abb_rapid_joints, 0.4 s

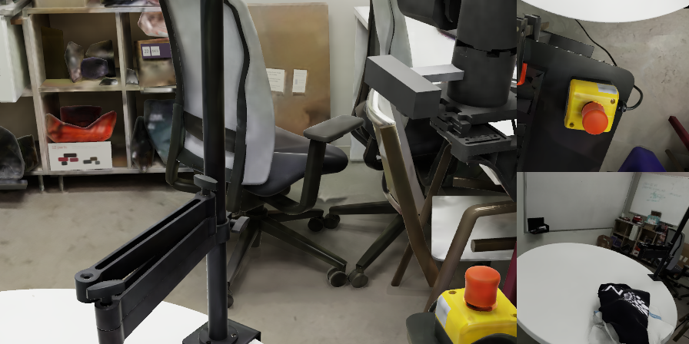R joints 11 89 86 -81 1 -75, 280 9 218, 10 0 -100, 99 -8 10, 74. Camera -263 527 523, 84 -38 -39, -42 -91 0
MoveAbsJ [11.1,89.3,85.9,-81.1,0.9,-74.5], vmax, fine, tool0;
g_MoveTo 73.8;

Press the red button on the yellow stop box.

Stop;
